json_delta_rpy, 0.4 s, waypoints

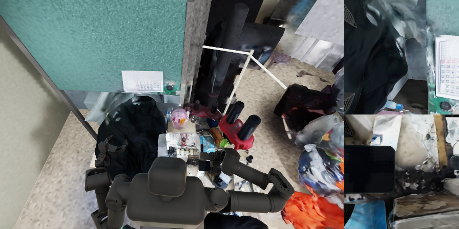R 270 -272 15, 1 20 -98, 100 -3 0, 94. L 373 343 188, 94 -24 -26, -25 -97 0, 94. Camera -129 -23 1232, 56 2 -83, 6 -100 1

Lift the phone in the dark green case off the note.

{"right": {"position": {"x": -1.4, "y": 6.5, "z": -8.0}, "rotation": {"roll": 0.1, "pitch": 0.3, "yaw": 0.0}}}
